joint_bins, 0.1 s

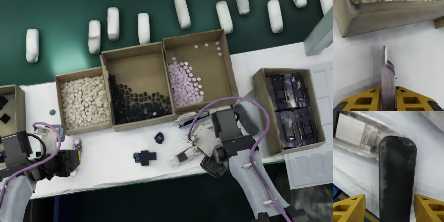R joints 4 91 47 -42 -5 -41, 261 -197 20, 7 10 -99, 70 -71 -2, 44. L joints 9 100 48 -25 36 12, 324 183 24, 28 -55 -79, -22 -84 50, 9. Camera 149 -44 1107, 23 -4 -97, -15 -99 0

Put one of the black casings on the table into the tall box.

128 129 128 128 128 128 121 128 128 128 128 128 128 0
